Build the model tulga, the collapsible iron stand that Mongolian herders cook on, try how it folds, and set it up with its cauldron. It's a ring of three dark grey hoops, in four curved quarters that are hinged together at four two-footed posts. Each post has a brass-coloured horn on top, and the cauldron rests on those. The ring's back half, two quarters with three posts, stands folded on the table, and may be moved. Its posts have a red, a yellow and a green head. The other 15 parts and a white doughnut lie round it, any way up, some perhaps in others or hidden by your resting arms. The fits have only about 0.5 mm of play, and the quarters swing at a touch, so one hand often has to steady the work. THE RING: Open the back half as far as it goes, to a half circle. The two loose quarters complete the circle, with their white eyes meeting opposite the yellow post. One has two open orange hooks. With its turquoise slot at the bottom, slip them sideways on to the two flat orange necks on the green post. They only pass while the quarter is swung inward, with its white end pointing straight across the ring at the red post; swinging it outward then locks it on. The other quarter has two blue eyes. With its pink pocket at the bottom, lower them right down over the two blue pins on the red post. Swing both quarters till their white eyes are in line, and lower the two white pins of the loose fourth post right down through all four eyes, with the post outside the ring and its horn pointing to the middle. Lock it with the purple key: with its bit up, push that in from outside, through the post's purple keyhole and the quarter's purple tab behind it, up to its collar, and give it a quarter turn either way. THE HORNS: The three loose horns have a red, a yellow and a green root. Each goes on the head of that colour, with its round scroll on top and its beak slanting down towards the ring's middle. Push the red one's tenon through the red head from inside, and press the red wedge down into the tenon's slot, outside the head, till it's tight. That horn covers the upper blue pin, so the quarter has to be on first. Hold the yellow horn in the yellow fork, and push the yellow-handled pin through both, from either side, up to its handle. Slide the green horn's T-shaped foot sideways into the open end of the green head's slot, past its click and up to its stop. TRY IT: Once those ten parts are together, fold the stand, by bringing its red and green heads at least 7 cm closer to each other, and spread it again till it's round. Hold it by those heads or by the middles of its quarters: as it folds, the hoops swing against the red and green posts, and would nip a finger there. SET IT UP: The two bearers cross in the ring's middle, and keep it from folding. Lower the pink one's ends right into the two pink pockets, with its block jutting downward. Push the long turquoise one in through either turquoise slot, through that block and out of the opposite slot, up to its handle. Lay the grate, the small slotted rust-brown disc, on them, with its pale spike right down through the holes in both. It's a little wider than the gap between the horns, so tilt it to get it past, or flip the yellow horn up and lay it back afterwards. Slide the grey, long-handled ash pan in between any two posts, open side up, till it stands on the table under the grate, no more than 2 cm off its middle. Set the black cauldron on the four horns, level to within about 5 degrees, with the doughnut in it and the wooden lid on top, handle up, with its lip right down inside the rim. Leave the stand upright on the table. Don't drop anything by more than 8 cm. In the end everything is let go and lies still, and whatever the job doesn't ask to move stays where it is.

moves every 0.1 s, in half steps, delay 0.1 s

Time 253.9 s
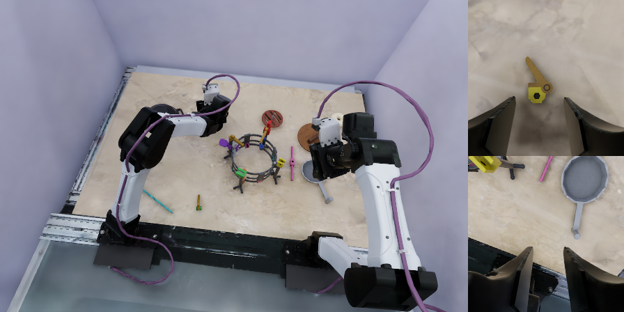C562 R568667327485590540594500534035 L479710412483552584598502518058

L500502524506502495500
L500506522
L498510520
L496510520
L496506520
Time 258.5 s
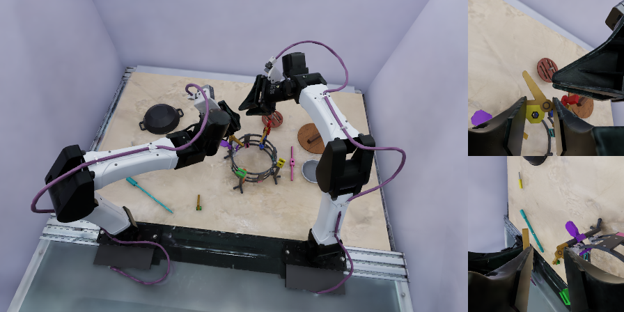C562 R511661381424558528562578509035 L502659372523530593582443498031

R473468494505492512500 L498506498
R475470492505492510500 L498508498
R475472494505492510500 L498508498
R479476494505494508500 L498508496
R486482495505496506500 L498506496
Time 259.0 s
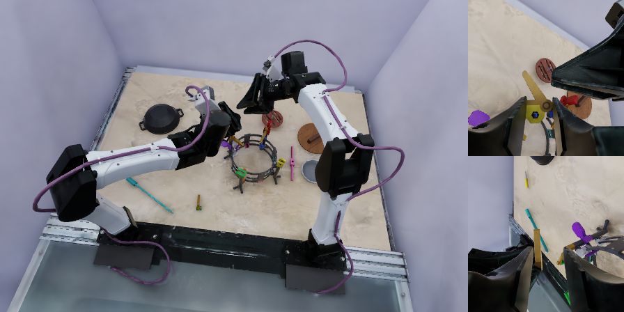C562 R509658381421556527560579511035 L502659372523530593581442499031

R494492499 L500504498
R500496500
hold
hold
hold
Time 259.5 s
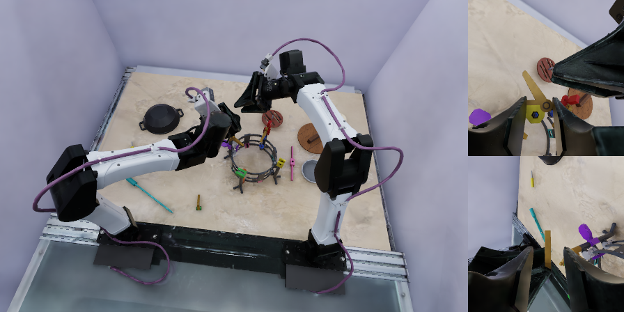C562 R507657381420553526558581513035 L502660372522530593581442499031

R504500498
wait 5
R489510495498500502500
R479518494498502504500
R469520495499502506500
R472510497
R472500501
R478496504
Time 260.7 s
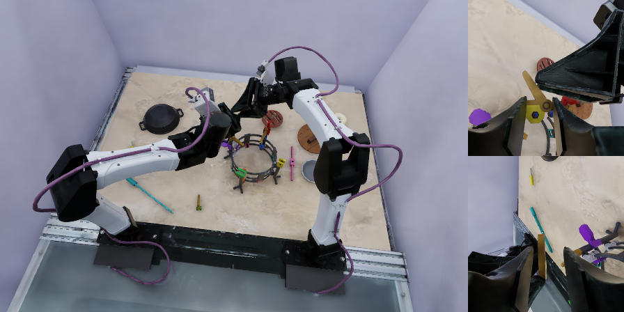C562 R504662379419553525556582510035 L502660372522530593581442499031

R480500502
R480502502
R480506502
R482506502
R484506503
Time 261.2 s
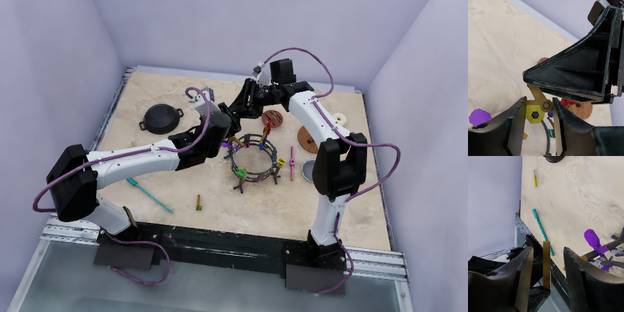C562 R501662379418551525555583511035 L502660372522530593581442499031

R490504503
R494502505
R496502504
R498504502
R498502502
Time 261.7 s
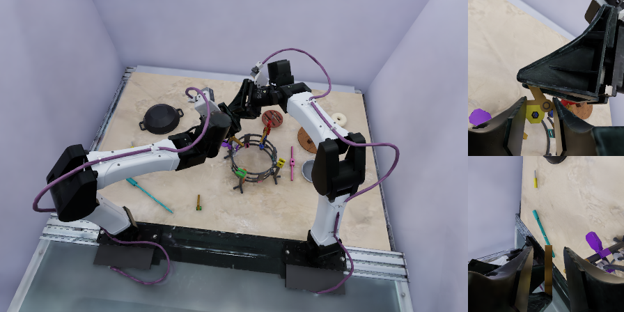C562 R499663379418551526555583512035 L502660372522530593581442500031

hold
hold
hold
hold
hold
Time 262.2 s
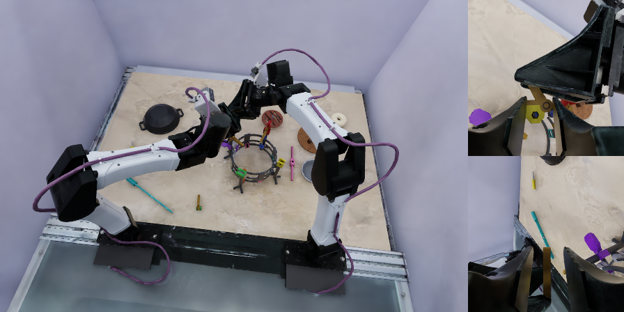C562 R499663379419552526556582511035 L502660372522530593581442500031

hold
R500498500500500500471
R500498500500500500471
R500498500500500500479
hold
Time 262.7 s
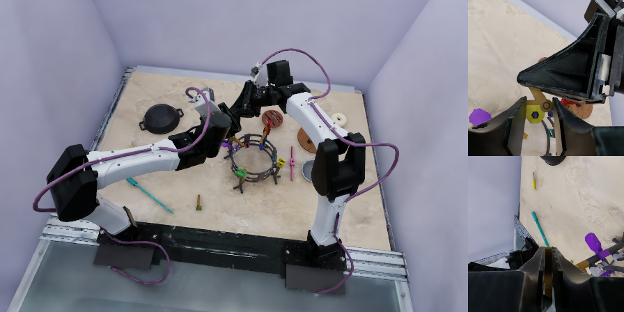C562 R499663379419552527556582511008 L502660372522530593581442499031

hold
hold
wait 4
R500500500500500500492 L500500500500500500517
R500500500500500500492 L500500500500500500517
R500500500500500500493 L500500500500500500516
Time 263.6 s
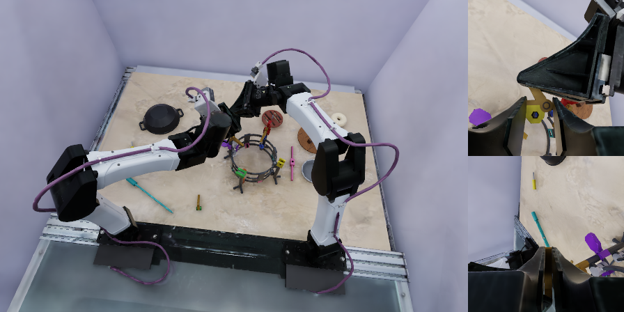C562 R499663379419552527556582511008 L502660372522530593581442499045

L498504498
L493502493
L489498487498498502500
R502502498 L484496479
R504506498500498496493 L479492474
R519516484508492483493 L473482464
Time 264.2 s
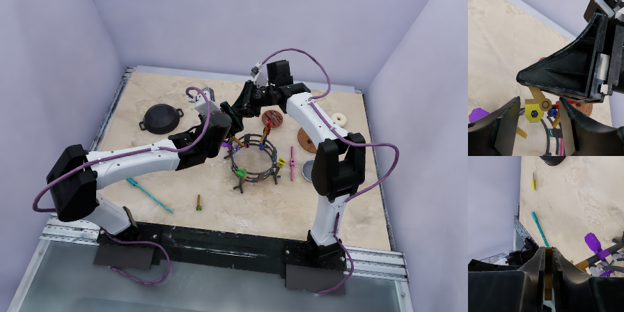C562 R499663379419552527556582511008 L502659370522530593582442499047

R533526471515486470493 L464478457498496502500
R556530451528474451493 L459478448496496504500
R572530435536464438493 L457482444497498508500
R585530422539452426493 L434512458496496516500
R590534415541444420493 L409540474496492524500
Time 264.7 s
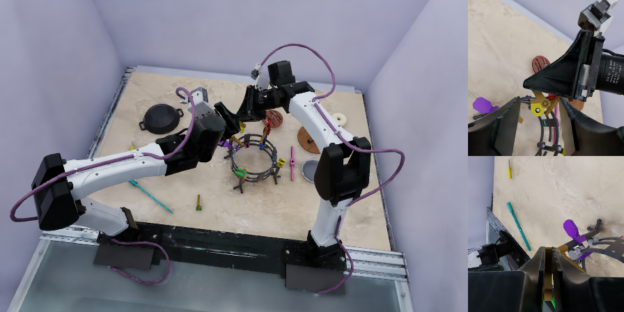C562 R507666372430566527571564530008 L499650363524528593580440498047

R594538413534436416493 L374582490493488535500
R595540417530430417493 L353608496490486545500
R595538419525426419493 L337614501489486549500
R593536423521424422493 L339610499489490549500
R584530430514430430493 L345608494486494545500
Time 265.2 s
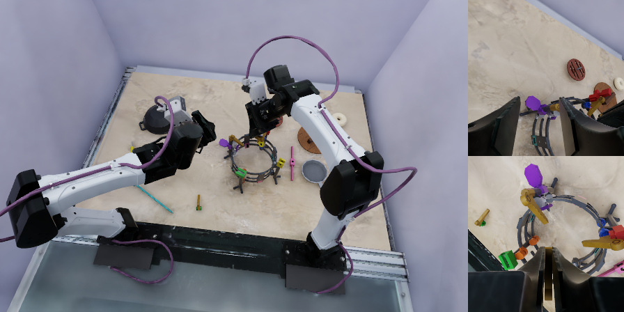C562 R520668359455587521571520567008 L474662363509534594589454508047

R574530433508434437493 L351610494486498543500
R561530444501448450493 L355608495486500542500
R550532453498458460493 L361604497486502540500
R535526469495474472493 L365598501487504535500
R522520480494486482493 L370592502489506533500
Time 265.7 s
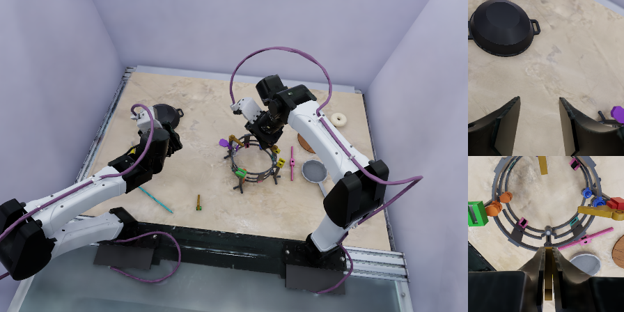C562 R528670350473595517551499586007 L443680363492542590595476519047

R515516485493492489493 L370590504491506531500
R513516487493496493493 L372586506493508529500
R511516487491496493493 L382578505492506527500
R511516487491496493493 L392574504494506523500
R511516487491496493493 L417564498492506517500
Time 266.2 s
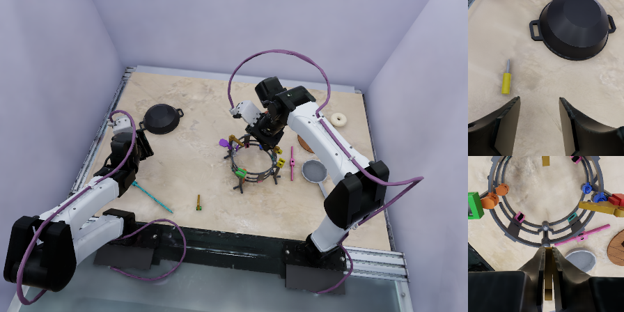C562 R528670350475595517549498587007 L414695364477547585595493529047

R509514489493498495493 L435562490489504513500
R507514491493498495493 L467540489495506509500
R503512494496500496493 L491518493500508504500
R502506498 L503512494502508502500
R500506500 L505512491500508502500
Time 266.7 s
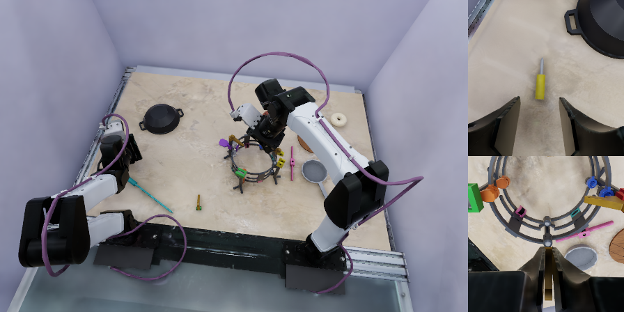C562 R530671348477596514548499588007 L405702364474550583595499530047

R498504502 L503514490
R498504502 L503516488
R498504502 L503514488
R498504502 L501508492
R498504502
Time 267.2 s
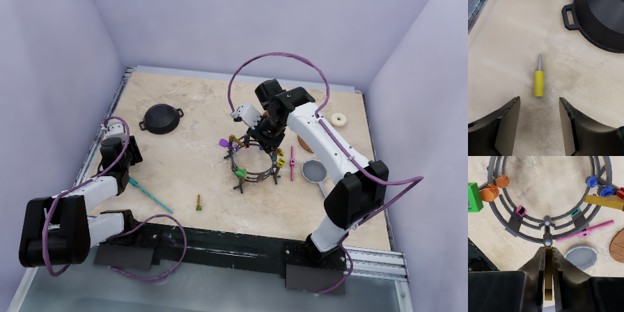C562 R530671348477596514548499588007 L405704362476551583596500528047

R498504502
R498504502
hold
hold
hold
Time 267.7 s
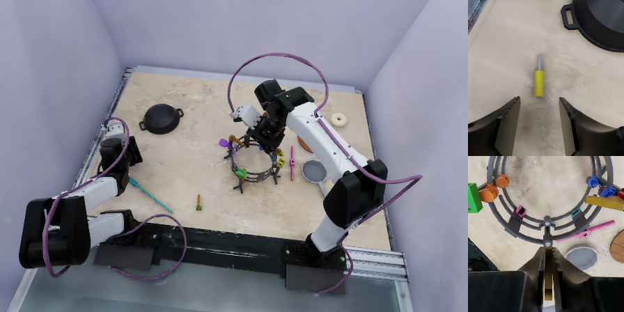C562 R530672348477596514548499588007 L405703363476550583596500528047

hold
L495514513500500498492
L492526521500502498492
L488534527500504498494
L494524525
L498510526506504499500
L499496530510504501500
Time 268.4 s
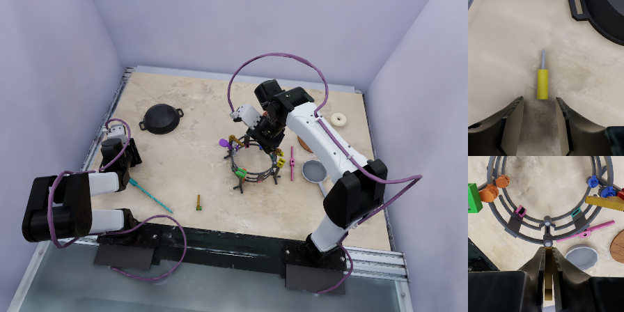C562 R530672348477596514548499588007 L404709365477553582596500527039

L498504526506504499500
L498508522
L496504524
L497502528506502501500
L497502528506502501500
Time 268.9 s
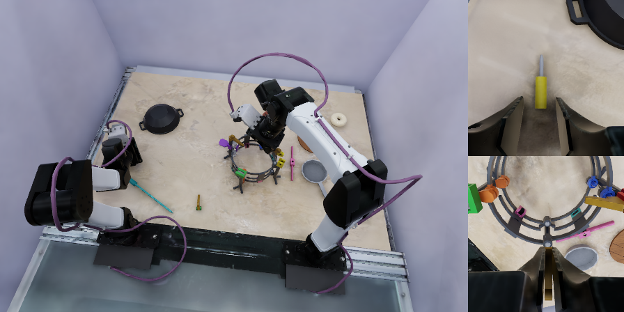C562 R529672348477596514548499588007 L403712367478552583596499526039

L498498522
L499500516
L499500512
L501500512
L501500510
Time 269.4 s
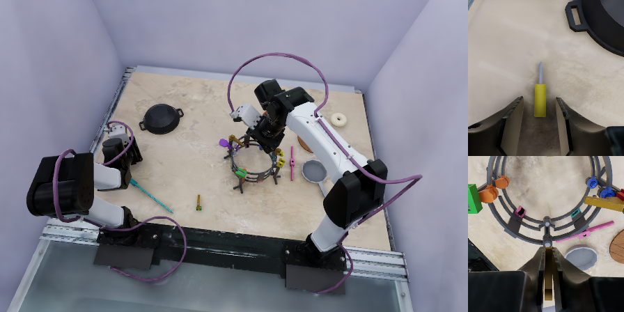C562 R529672348477596514548499588007 L403712369478550584597499526039

L501500510
L501500510
L501500508
L500500504
hold
